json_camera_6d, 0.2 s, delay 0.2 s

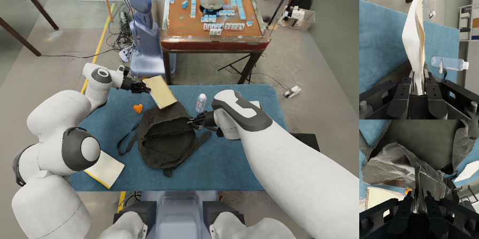R 62 14 740, -72 14 68, -44 67 -60, 10. L -198 -180 879, 81 20 55, 58 -30 -76, 14. Camera 890, -1 -39 -92
{"right": {"position": [0.062, 0.014, 0.740], "rotation": [0.539, 0.732, 0.417, -0.438, 0.666, -0.604], "gripper": 0.010}, "left": {"position": [-0.198, -0.180, 0.879], "rotation": [-0.014, -0.933, 0.360, 0.582, -0.301, -0.756], "gripper": 0.014}}

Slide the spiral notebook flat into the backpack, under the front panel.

{"right": {"position": [0.062, 0.015, 0.740], "rotation": [0.539, 0.732, 0.416, -0.438, 0.666, -0.604], "gripper": 0.000}, "left": {"position": [-0.202, -0.181, 0.863], "rotation": [-0.046, -0.925, 0.378, 0.559, -0.337, -0.758], "gripper": 0.000}}
